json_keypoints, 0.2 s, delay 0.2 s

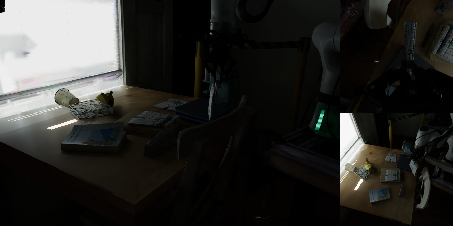R 327 271 199, 1 2 -100, 69 72 2, 18. Camera -438 1104 449, 75 -58 -33, -62 -79 0
{"arm": {"points": [325.8, 268.4, 318.5, 313.9, 257.0, 198.1, 340.6, 284.7, 199.0]}}

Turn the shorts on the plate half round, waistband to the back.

{"arm": {"points": [327.2, 266.6, 322.7, 328.6, 257.1, 202.7, 326.7, 277.0, 202.7]}}
